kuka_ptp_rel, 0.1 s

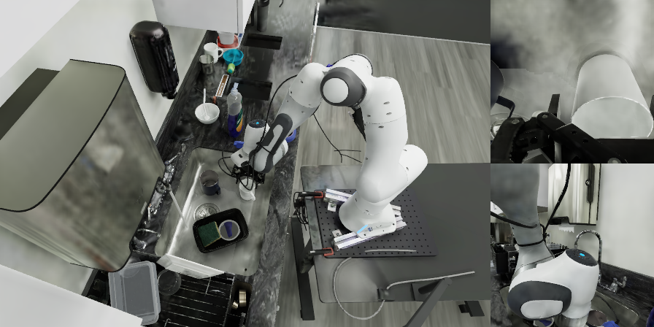R joints -58 35 26 -136 1 166 -112, 446 -191 -80, 12 24 -96, -96 27 -6, 88. Camera 469 470 1081, -1 -56 -83, -100 2 0

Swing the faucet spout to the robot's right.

PTP_REL {A1 0.02, A2 0.01, A3 -0.02, A4 -0.08, A5 0.02, A6 0.09, A7 -0.01}
GRIP(88.1)
